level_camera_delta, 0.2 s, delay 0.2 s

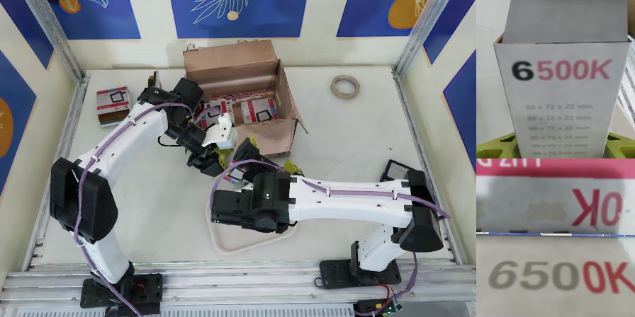R 68 655 398, 12 29 95, -81 -52 26, 93. L -27 724 408, 73 63 -26, -20 -17 -96, 37. Camera 942, -1 86 51, 100 1 0

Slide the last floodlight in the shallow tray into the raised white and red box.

R516472485492493501501 L504500508509504497489
